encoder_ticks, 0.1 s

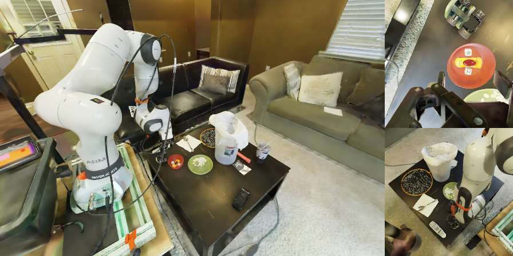R joints 39 53 5 -134 35 189 65, 323 253 162, 0 0 -100, 84 54 0, 70. Camera 87 -497 907, 40 70 -59, 86 -52 -3
2495,2649,2100,521,2450,4199,2786,70

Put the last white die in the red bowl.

2496,2642,2100,519,2453,4195,2781,70
